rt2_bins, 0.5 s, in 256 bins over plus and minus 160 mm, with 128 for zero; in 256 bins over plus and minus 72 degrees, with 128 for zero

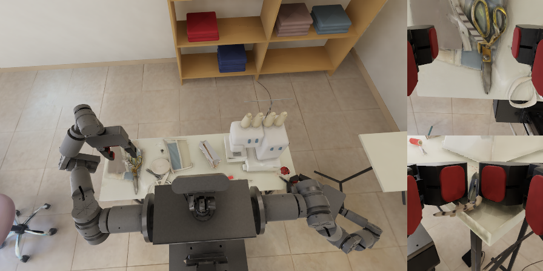R 200 -505 19, 65 73 -22, 75 -66 0, 2. L 382 437 151, 0 0 -100, 0 -100 0, 106. Camera -104 -7 1280, 46 -2 -89, -7 -100 -2

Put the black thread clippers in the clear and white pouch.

0 127 128 137 127 128 128 255 128 128 128 128 128 128 0
